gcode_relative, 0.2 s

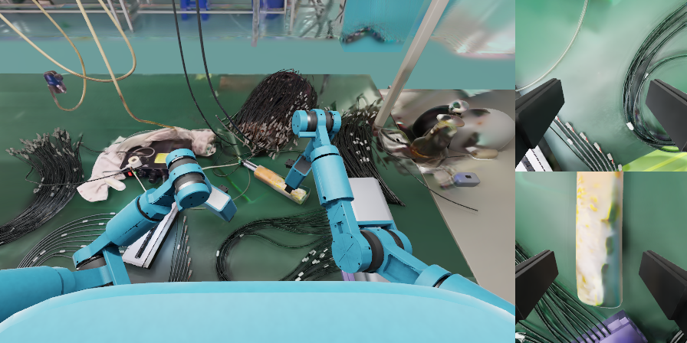R 555 -127 82, 12 17 -98, 81 -58 -1, 72. L 429 115 108, 17 -12 -98, -57 -82 0, 72. Base. Head 0 52. Camera 63 2 762, 62 0 -79, -1 -100 0

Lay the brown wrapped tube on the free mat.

T1 G91 G1 X0.4 Y3.0 Z-20.1
T2 G91 G1 X0.0 Y0.0 Z0.0 A0.0 B0.0 C0.0 S72.0
